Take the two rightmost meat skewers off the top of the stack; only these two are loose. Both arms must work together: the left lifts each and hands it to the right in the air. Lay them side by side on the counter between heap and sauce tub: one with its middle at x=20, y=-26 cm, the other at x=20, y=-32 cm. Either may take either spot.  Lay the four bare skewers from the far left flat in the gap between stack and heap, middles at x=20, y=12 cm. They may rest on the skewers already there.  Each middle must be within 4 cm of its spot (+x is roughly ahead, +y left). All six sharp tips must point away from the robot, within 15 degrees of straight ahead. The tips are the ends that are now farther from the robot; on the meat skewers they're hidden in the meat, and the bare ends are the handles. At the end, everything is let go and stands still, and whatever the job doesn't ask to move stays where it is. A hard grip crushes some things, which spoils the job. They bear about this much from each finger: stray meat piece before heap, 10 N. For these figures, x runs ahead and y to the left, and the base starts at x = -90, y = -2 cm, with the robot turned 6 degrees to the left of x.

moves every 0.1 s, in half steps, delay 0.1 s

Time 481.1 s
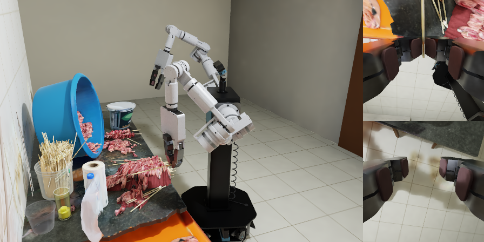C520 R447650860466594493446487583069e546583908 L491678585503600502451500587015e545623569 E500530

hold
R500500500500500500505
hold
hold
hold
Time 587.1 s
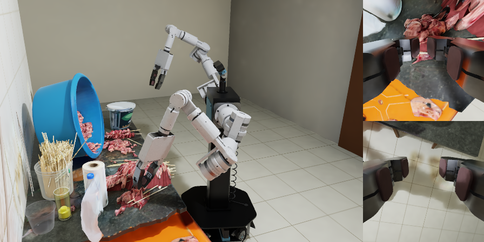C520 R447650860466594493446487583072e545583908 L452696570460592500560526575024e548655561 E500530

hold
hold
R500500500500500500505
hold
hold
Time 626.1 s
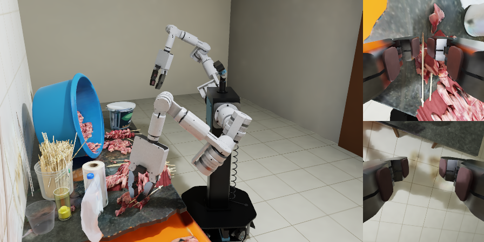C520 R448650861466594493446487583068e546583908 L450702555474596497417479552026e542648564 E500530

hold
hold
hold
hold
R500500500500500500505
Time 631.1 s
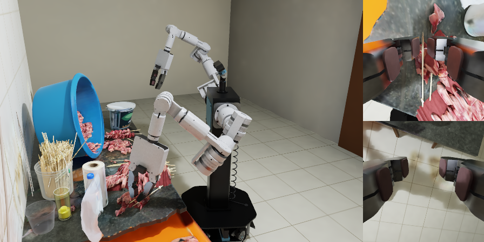C520 R448650861466594493446487583073e546583908 L450702555474596497417479552026e542648564 E500530

hold
hold
R500500500500500500506
hold
hold
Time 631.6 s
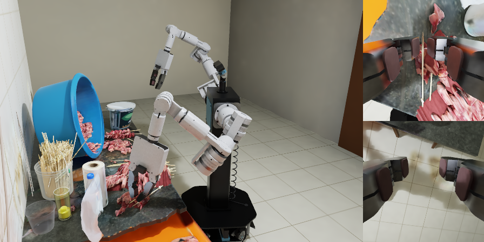C520 R448650861466594493446487583068e546583908 L450702555474596497417479552024e542648564 E500530

hold
hold
hold
hold
R500500500500500500505
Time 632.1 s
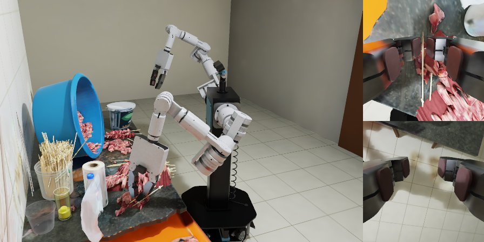C520 R448650861466594493446487583073e546583908 L450702555474596497417479552023e542648564 E500530

hold
L498506496
L494512494500500498500
R500500500500500500505 L494514494500498496500
L494512494500498496500
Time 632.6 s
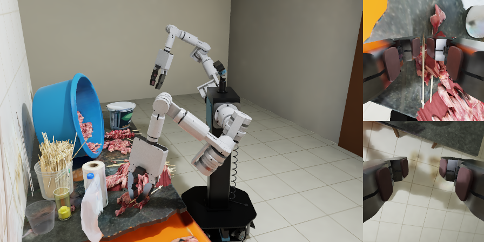C520 R448650860466594493446487583072e546583908 L450704554475597497416480551026e541648564 E500530

L496510494500500496500
L496510496
R500500500500500500505 L494508496498500498500
L496508496
L496506498500500498500
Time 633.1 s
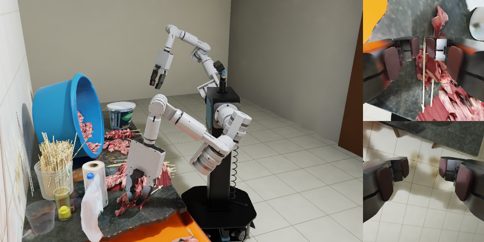C520 R448650860466594493446487583068e546583908 L449706553477597496416482551025e539647565 E500530

R500500500500500500505 L498506498
L498506498500500498500
L498504498
L498504498
R500502500500500500505 L498504500
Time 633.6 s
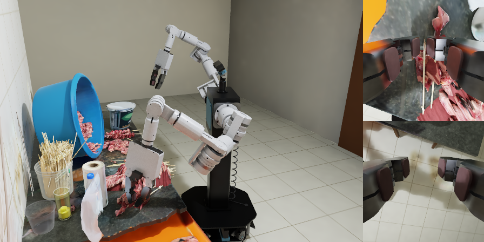C520 R448650860466594493446487583073e546583908 L448707552479598497416483551023e537647565 E500530

L500506500
L500506500
L500504500
R500500500500500500505 L498504500
L498506500
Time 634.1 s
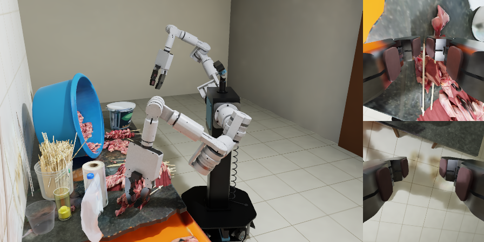C520 R448650860466594493446487583072e546583908 L447709552479598497416483551025e537648565 E500530

L500506500
L500504500
L498504500
L498506500
hold
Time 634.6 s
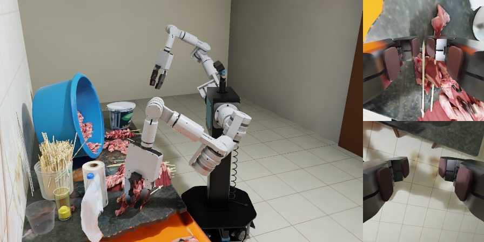C520 R448650860466594493446487583068e546583908 L447710552479598497416483551025e537648565 E500530

R500500500500500500505
hold
hold
hold
R500500500500500500506
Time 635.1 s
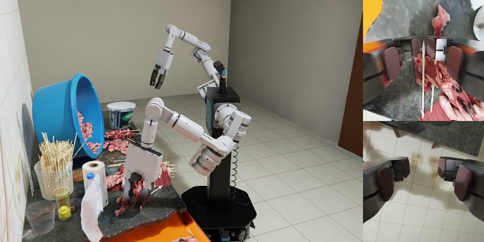C520 R448650860466594493446487583073e546583908 L447710552479598497416483551023e538648565 E500530

hold
hold
hold
hold
hold
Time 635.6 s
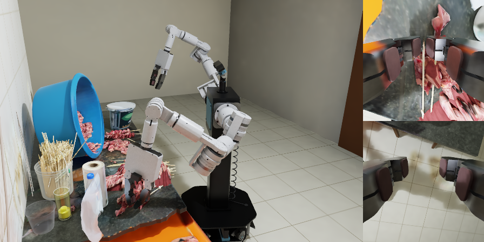C520 R448650860466594493446487583072e546583908 L447710552479598497416483551024e538648565 E500530

hold
hold
hold
hold
hold
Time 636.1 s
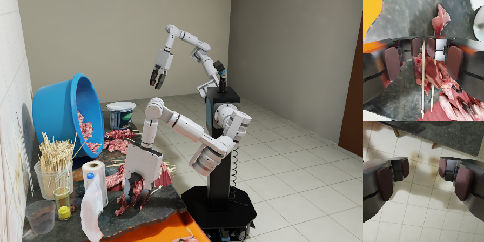C520 R448650860466594493446487583068e546583908 L447710552479598497416483551026e538648565 E500530

R500500500500500500505
hold
hold
hold
R500500500500500500505
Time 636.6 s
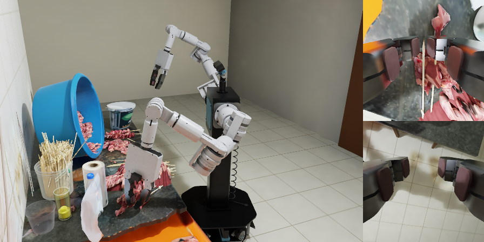C520 R448650860466594493446487583073e546583908 L447710552479598497416483551024e538648565 E500530

hold
hold
hold
hold
hold
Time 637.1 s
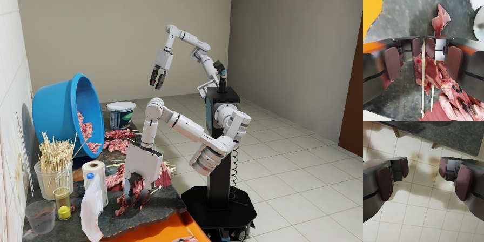C520 R448650860466594493446487583071e546583908 L447710552479598497416483551023e538648565 E500530

hold
R500500500500500500505
hold
hold
hold
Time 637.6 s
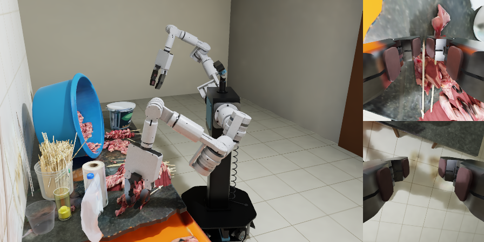C520 R448650860466594493446487583067e546583908 L447710552479598497416483551026e538648565 E500530

R500500500500500500506
hold
hold
hold
hold
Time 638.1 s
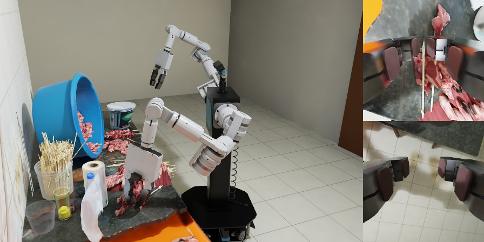C520 R448650860466594493446487583073e546583908 L447710552479598497416483551025e538648565 E500530

hold
hold
hold
hold
hold
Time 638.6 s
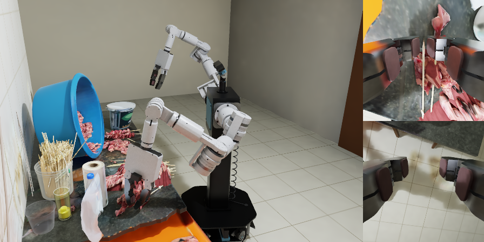C520 R448650860466594493446487583070e546583908 L447710552479598497416483551023e538648565 E500530

hold
R500500500500500500505
hold
hold
hold
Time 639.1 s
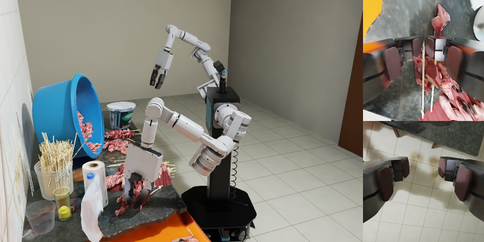C520 R448650860466594493446487583068e546583908 L447710552479598497416483551024e538648565 E500530

R500500500500500500505
hold
hold
hold
R500500500500500500506
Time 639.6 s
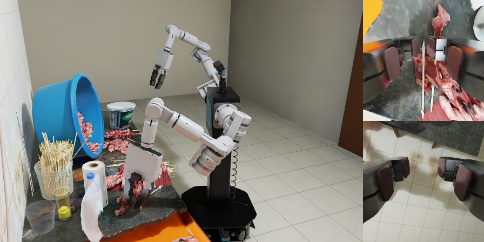C520 R448650860466594493446487583072e546583908 L447710552479598497416483551026e538648565 E500530

hold
hold
hold
hold
hold
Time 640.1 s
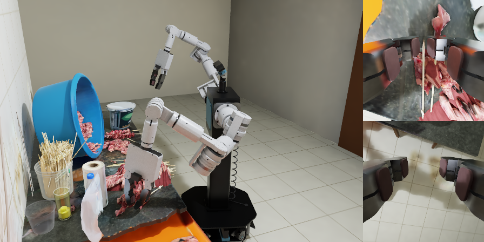C520 R448650860466594493446487583071e546583908 L447710552479598497416483551024e538648565 E500530

hold
R500500500500500500505
hold
hold
hold
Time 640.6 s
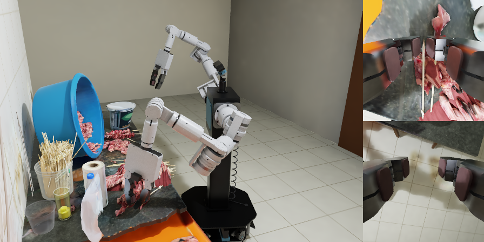C520 R448650860466594493446487583067e546583908 L447710552479598497416483551023e538648565 E500530

R500500500500500500506
L498506500
L498514498
L498514498
L498512500
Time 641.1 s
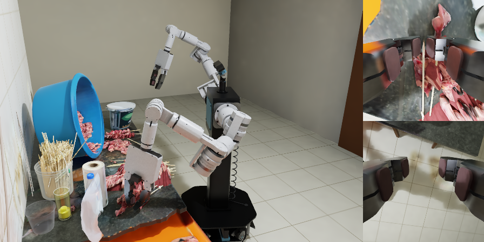C520 R448650860466594493446487583073e546583908 L447712552479598497416483551026e538649565 E500530

L498512500
L500508500500500498491
R500500500500500500505 L500502500500500498492
L500500500500500500506
hold
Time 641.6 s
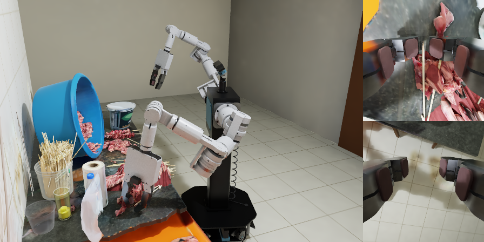C520 R448650860466594493446487583070e546583908 L447714552479598497415484551013e538650565 E500530

hold
R500500500500500500505
hold
hold
hold
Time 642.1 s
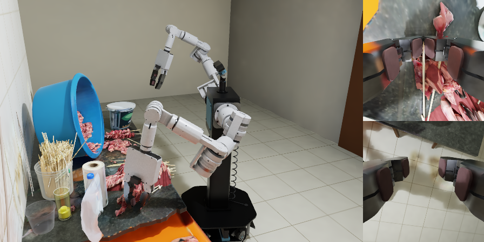C520 R448650860466594493446487583068e546583908 L447714552479598497416484551015e538650565 E500530

R500500500500500500505
hold
hold
hold
R500500500500500500505
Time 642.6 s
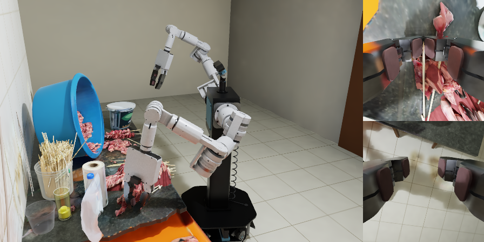C520 R448650860466594493446487583073e546583908 L447714552479598497416484551015e538650565 E500530

hold
hold
hold
hold
hold
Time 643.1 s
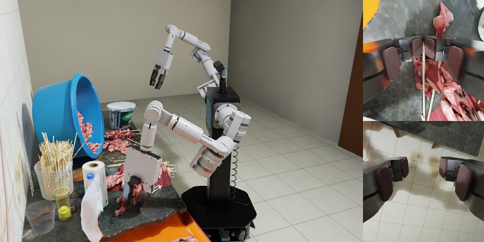C520 R448650860466594493446487583071e546583908 L447714552479598496416484551015e538650565 E500530

hold
R500500500500500500505
hold
hold
hold
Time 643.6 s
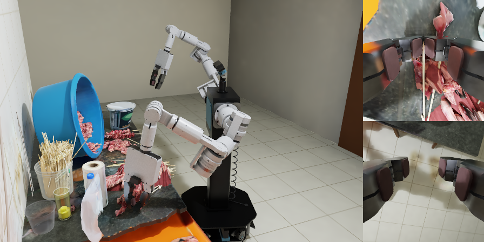C520 R448650860466594493446487583068e546583908 L447714552479598496416484551015e538650565 E500530

R500500500500500500505
hold
hold
hold
R500500500500500500505
